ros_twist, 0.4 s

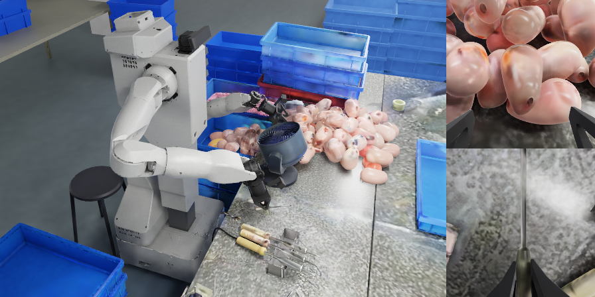R 556 -345 80, 29 17 -94, 50 -87 0, 13. L 499 285 121, 82 23 -53, 25 -97 -4, 89. Camera 805 -1510 1166, -28 78 -56, 94 34 0

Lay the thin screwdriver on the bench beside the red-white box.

right_twist: {linear: {x: 0.004, y: 0.071, z: -0.076}, angular: {x: -0.01, y: 0.00, z: -0.03}}
right_gripper: {position: 0.000}
left_twist: {linear: {x: 0.000, y: 0.000, z: 0.000}, angular: {x: 0.00, y: 0.00, z: 0.00}}
left_gripper: {position: 0.090}
